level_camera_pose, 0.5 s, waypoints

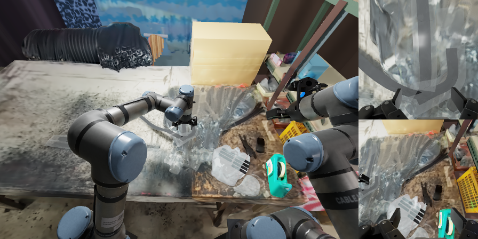R 410 491 433, 3 86 51, 100 0 -5, 88. L 44 820 625, 0 100 0, 100 0 3, 88. Camera 926, 1 76 65, 100 -2 0
R603623358503586551600500495088 L511705406500600500600500503088

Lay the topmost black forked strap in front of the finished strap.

L512706406502600501600498503088
